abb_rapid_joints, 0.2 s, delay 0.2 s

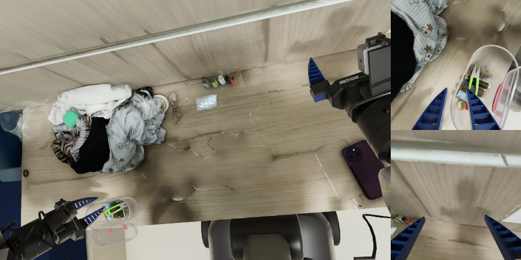R joints -6 -19 -2 -141 162 -80 97, 444 -211 265, 83 14 -54, 17 -99 1, 102. L joints -2 96 -68 -75 -173 49 -126, 170 471 68, 29 -52 -80, -82 -57 7, 32. Camera 270 -37 863, 11 22 -97, -11 -97 -23
T_ROB_R: MoveAbsJ [-6.4,-19.3,-1.9,-140.7,162.4,-79.9,97.1], vmax, fine, tool0;
T_ROB_R: g_MoveTo 102.2;
T_ROB_L: MoveAbsJ [-2.4,96.1,-68.0,-75.2,-173.2,49.2,-126.1], vmax, fine, tool0;
T_ROB_L: g_MoveTo 32.2;

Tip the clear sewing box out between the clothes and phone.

T_ROB_L: MoveAbsJ [-2.7,95.8,-68.1,-75.3,-173.4,49.0,-126.3], vmax, fine, tool0;
T_ROB_L: g_MoveTo 0.0;
